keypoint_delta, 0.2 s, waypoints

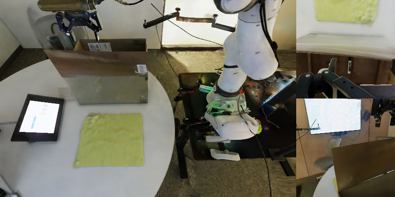R -244 331 533, 0 100 -3, -100 0 -6, 86. Camera 812, 0 80 60, 100 0 0

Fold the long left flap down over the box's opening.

R505569446505499504496501511
